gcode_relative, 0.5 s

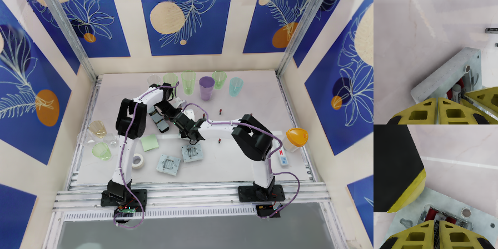R 332 11 44, 59 9 -80, 15 -99 -1, 4. L 367 40 39, -29 -60 -75, -42 -62 66, 0. Camera -203 24 971, 52 -1 -86, -3 -100 -1

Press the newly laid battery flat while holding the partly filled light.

T1 G91 G1 X-0.2 Y-0.1 Z0.8 A-0.1 B0.2 C-0.3 S2.8
